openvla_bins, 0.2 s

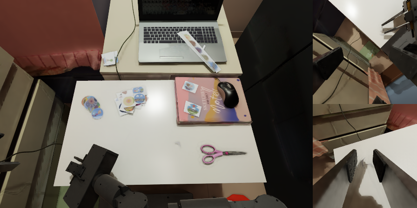R -263 197 517, -73 -1 69, 37 -84 38, 28. L -374 115 386, 5 34 94, 68 68 -29, 86. Camera 599, 2 -41 -91

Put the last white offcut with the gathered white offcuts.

128 117 106 128 127 128 90 128 128 128 128 128 128 255
